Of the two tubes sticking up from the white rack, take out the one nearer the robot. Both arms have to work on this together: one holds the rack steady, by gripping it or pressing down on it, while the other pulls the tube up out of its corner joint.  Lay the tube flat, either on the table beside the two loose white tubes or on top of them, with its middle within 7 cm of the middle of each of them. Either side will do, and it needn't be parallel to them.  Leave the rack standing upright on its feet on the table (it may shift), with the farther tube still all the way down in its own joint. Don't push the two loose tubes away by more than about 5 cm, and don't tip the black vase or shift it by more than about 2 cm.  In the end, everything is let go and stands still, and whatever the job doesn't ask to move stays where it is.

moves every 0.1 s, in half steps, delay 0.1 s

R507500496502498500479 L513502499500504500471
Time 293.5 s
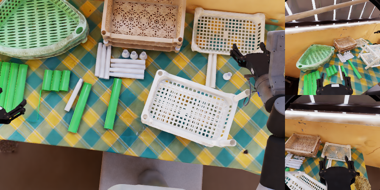C581 R569709315494560580600503505071e572700188 L406706280539557572589497455070e424679163

R512500491503496503479 L525502498498508500472
R520504486504496501486 L531504497498510500481e473470483
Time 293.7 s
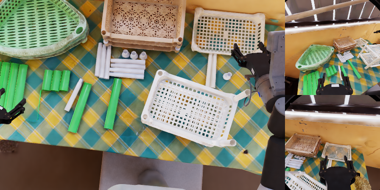C581 R570708315493559581600504506059e573700187 L407707280540557572588497453053e423679163

R520504484504496501500 L530504497498510500500e466460480
R520504484502494500500 L530510493496512501500
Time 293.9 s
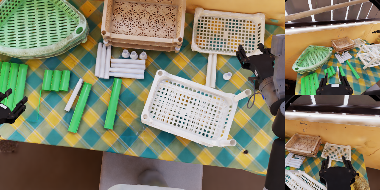C581 R571708314491557582600504508051e575699185 L410706280543557571587496451042e421677162

R520504486504496501500 L532506495498512500500
R522502487504496501500 L533504498500512500500
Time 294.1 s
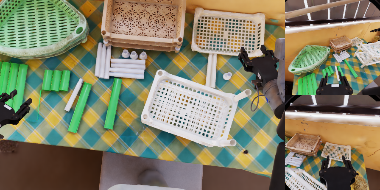C581 R573708312489556582599505510051e577698182 L413707279545557568585496447042e419674161

R518508484501496502500e526486475 L530504497500510500500e472468489
R520504484502496500500 L530504497498510500500e466462488
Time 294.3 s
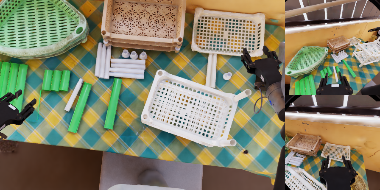C581 R574708311487554583599506512051e579697180 L416707279548557567583496444042e418673160

R517506481502496500500 L531508491496512501500
R515506481503496503500 L532504495498512500500
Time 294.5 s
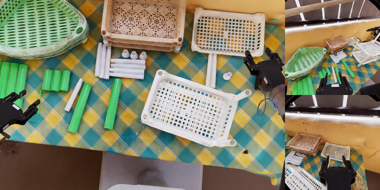C581 R576708310485553583599506514051e581695178 L419708279550558565581495441042e415670159

R515506479503496503500 L531504497500512500500
R517506479502496500500 L531504497500510500500e478478499
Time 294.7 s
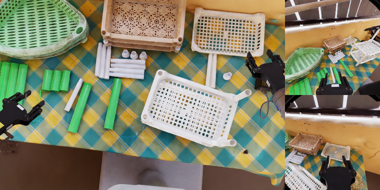C581 R577708308483551584599507516051e582694175 L422708278553558562579495438042e414669160

R515504479502496500500 L534504496500510500500e476474498
R515504479504496501500 L532506493498512501500
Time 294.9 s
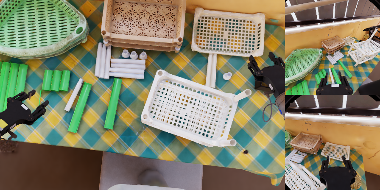C581 R578708307482550584598507517051e583693172 L425708278555557561577495436042e412667160

R515506481 L530504495498512500500
R513508480501496502500 L530502497500510500500
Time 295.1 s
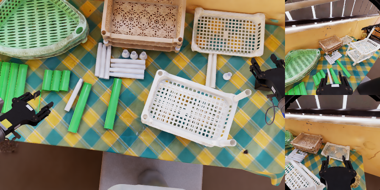C581 R580708305480549585598507519051e583692170 L428709278557558558574495433042e410666160

R509504479 L531504497500510500500
R512504476502498500500 L531502497500512500500e478484507
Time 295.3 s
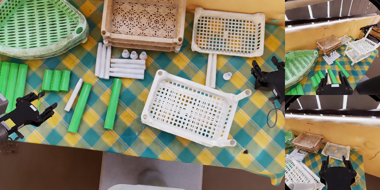C581 R580709303478548585598508520051e584691168 L431709277559558556572494431042e409665160

R507502477504496501500 L531502497500512500500e475482509
R508504475504496501500 L532504495500512502500
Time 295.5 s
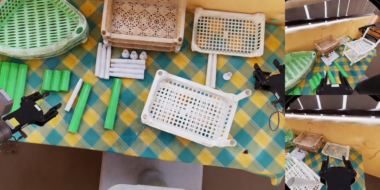C581 R581708301477547586597508522051e584690166 L434709277561558554569494428042e407664161

R510506476504496501500 L532504495500510500500
R508506475 L531504497500510500500
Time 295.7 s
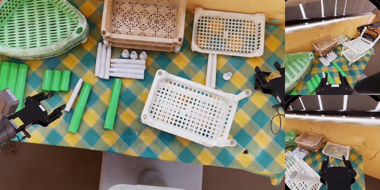C581 R582708299476545586597508524051e584688163 L437710277563558551566494425042e406663162

R509504479501498502500 L527502498500510500500
R503502480503496503500 L529500499500510500500
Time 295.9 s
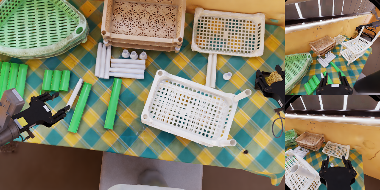C581 R582709297474544586597508525051e584687161 L440710276565558549564494423042e405663163

R504504476 L530502497502512500500e481490512
R502506474502498500500 L531502497502512500500e478488513
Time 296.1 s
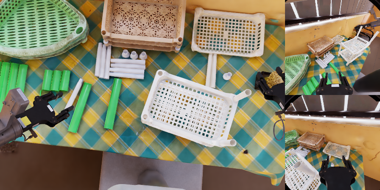C581 R583709295473542586596508526051e583686159 L442710276566558547561494421042e404663164

R502502476504496501500 L532504495500512502500
R502502476503496503500 L532502495500512500500
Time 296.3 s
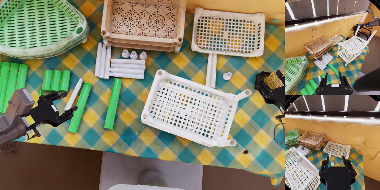C581 R583709293472541587596508527051e583685157 L445711276568558544558495419042e402662165

R504504474503498503500 L531502497500510500500
R504504474503498503500 L531502497500510500500
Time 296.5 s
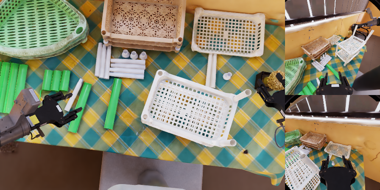C581 R583708291470539587595508529051e582684155 L449711275570558542555495416042e400662166

R503504480 L525502498500510500500
R501504480502498500500 L525502498501510502500
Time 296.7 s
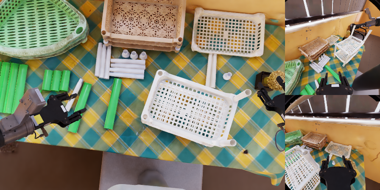C581 R583709288469538587595509530051e581683153 L451711275571558539552494415042e399662168

R497502479504496501500 L528504496501510502500
R498504475 L531502497500512500500
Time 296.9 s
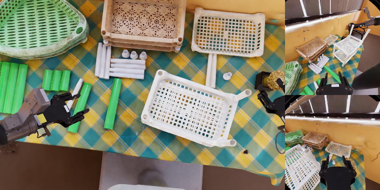C581 R582709287468537587595508531051e580682151 L454712275572559537549495413042e398662169

R498504475503498503500 L531502497500512500500
R495500476 L530502497502512500500
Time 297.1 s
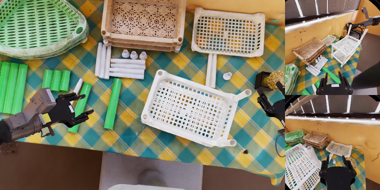C581 R582709284467536587594508532051e579680150 L457712274573559534545495411042e397662171

R498504475504498501500 L530502497502510500500
R498502475504496501500 L531500497502510500500
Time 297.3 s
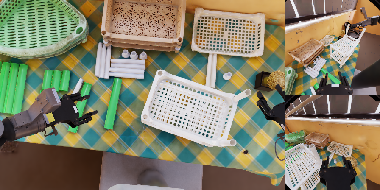C581 R581709282466534588594508534051e578679148 L460712274575559531542495409042e396662173

R500504482 L523500497500508500500
R498502483502498500500 L523502497500508500500
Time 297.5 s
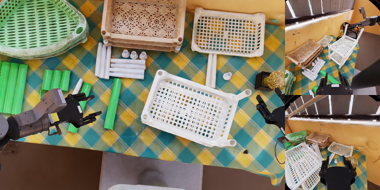C581 R581709280464533587593508535051e577678147 L463712273576559529539496408042e395663175

R494500480 L526502496501510502500
R495502476503498503500 L530502497501512502500
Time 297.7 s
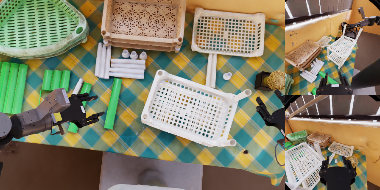C581 R581709279464532587593508536051e577677146 L465713273576559527536496407042e394663176

R493502476 L531500497502512500500
R495504476504498501500 L530502497502510500500
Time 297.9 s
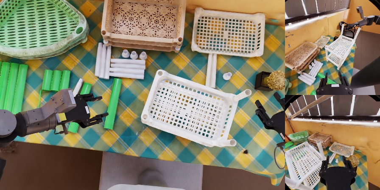C581 R580709276462530588593508537051e575676144 L468713273577559524533496406042e393663179

R493502476 L530502495500510500500
R495504476501498502500 L530502495500512500500
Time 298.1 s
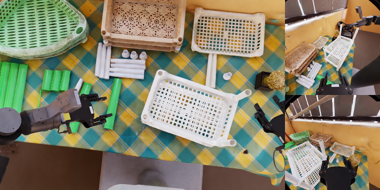C581 R579709274462529588592507538051e574675143 L471713272578559522529496404042e392664181

R496502481 L525500498502510500500
R498502483502498500500 L523502497501508502500
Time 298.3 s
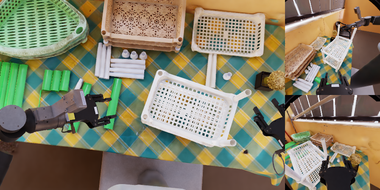C581 R578709272461528588592508539051e573674142 L474713271579559519526496403042e391664184

R494500480504498501500 L528502496501508502500
R493502478504498501500 L530500495502510500500
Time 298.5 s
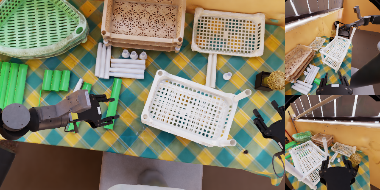C581 R578708271460527587591507540051e572673141 L476713271579559517523497403042e391664186

R493504478 L530500495502512500500
R495504478502498500500 L530502495501510502500
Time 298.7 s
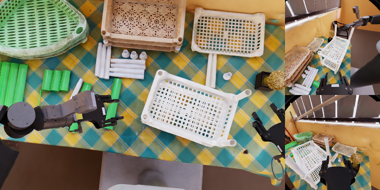C581 R577709269459525588591507541051e571673140 L479713270579559514519497402042e390665188

R493502478504498501500 L528502494501510502500
R495502478503498503500 L530500493502510500500
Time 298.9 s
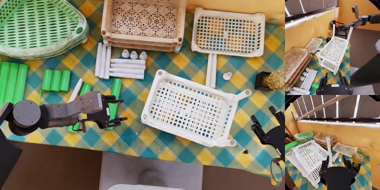C581 R576709267458524587591506542051e570672139 L482714270579560512516498401042e390666191

R494502480 L530500495500510500500
R494502480502498500500 L530500495500510500500
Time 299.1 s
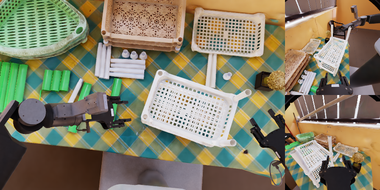C581 R575709265457523587590507543051e569671138 L485714269580560509513498401042e390667193

R492500480 L528500494502510500500
R493502478504498501500 L528500494501508502500
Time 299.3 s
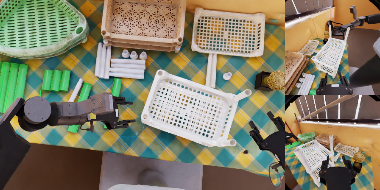C581 R574709263456522587590506544051e568670137 L488714268580560506509498400042e390668196

R493500478 L529500492501508502500
R495504478501498502500e500482490 L530498493502510500500
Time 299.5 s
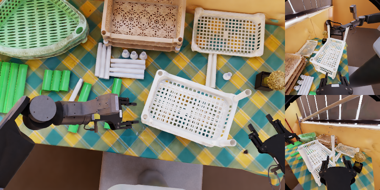C581 R574708261455520587589506545051e567669136 L490714268579561504507498400042e390669198

R492502480503498503500e505482489 L530500493500510500500
R490504479 L530500495500508500500
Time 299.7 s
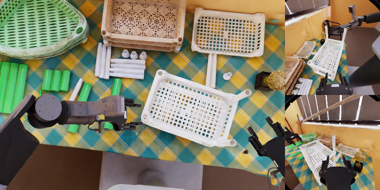C581 R573708259455519587589506545051e567667135 L493714266579561502503499400042e391671200

R489502479502498500500 L530500495502508500500
R490500479502498500500 L530500493502508500500
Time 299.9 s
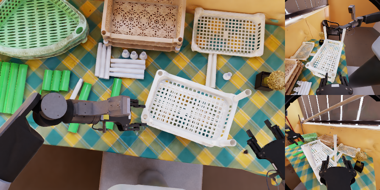C581 R572708257454518587589505546051e567666135 L496714266579561499500499400042e392672203

R490502479501498502500 L531498491502508500500
R490502479503498503500 L529498490500508500500
